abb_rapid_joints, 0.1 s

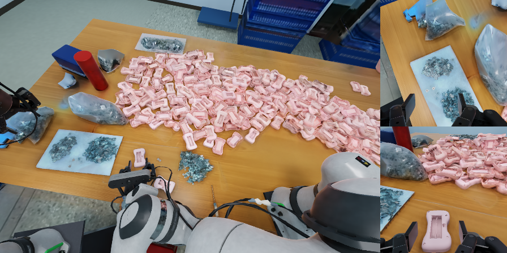R joints 108 44 -27 -107 -62 132 135, 259 136 63, 87 3 -50, 3 -100 1, 64. L joints -79 -62 48 -151 55 92 -109, 358 418 279, 17 20 -97, 77 -64 0, 67. Camera 64 4 710, 46 -15 -88, -16 -98 9
T_ROB_R: MoveAbsJ [107.5,43.7,-27.1,-106.8,-61.9,132.1,134.9], vmax, fine, tool0;
T_ROB_R: g_MoveTo 64.0;
T_ROB_L: MoveAbsJ [-78.9,-62.4,48.0,-150.7,55.0,91.9,-108.6], vmax, fine, tool0;
T_ROB_L: g_MoveTo 66.8;

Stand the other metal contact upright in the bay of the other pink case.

T_ROB_R: MoveAbsJ [107.3,44.2,-27.0,-105.9,-61.5,131.9,134.8], vmax, fine, tool0;
T_ROB_R: g_MoveTo 64.7;
T_ROB_L: g_MoveTo 66.3;
